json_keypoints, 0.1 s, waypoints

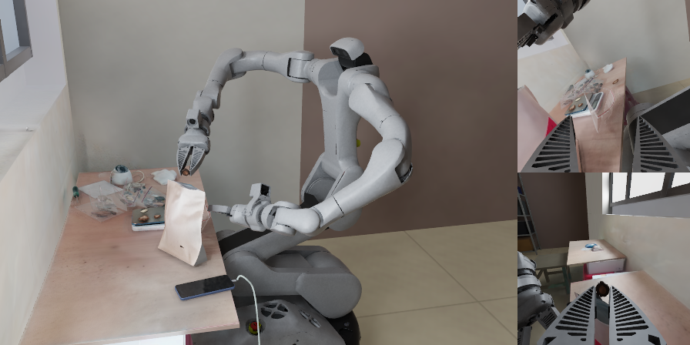R 314 94 275, 41 84 -34, 90 -44 0, 22. L 196 106 118, 22 -92 -32, -89 -5 -46, 103. Base. Camera 664 1619 834, -34 -88 -34, -93 36 0
{"right": {"points": [264.3, -7.1, 315.9, 294.9, 103.4, 274.6, 332.8, 84.9, 274.8]}, "left": {"points": [169.6, 217.0, 156.5, 141.7, 103.0, 90.0, 250.8, 109.7, 146.9]}, "base": [0.0, 0.0, 0.000]}

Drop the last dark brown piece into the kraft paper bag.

{"right": {"points": [264.1, -7.1, 315.7, 295.4, 103.0, 274.5, 331.7, 85.5, 275.0]}, "left": {"points": [168.9, 216.5, 157.1, 141.4, 103.0, 89.2, 251.1, 109.8, 146.8]}, "base": [-0.1, 0.0, 0.000]}
